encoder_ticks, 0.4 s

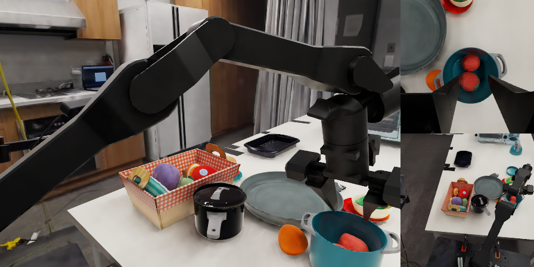R joints -18 146 134 -60 -3 -21, 536 -169 119, 30 -5 -95, 5 -100 6, 45. Camera 109 -312 367, 60 75 -27, 78 -63 -3
1839,3706,3570,1361,2015,1805,45

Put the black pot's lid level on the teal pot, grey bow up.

1851,3692,3549,1364,2013,1809,45
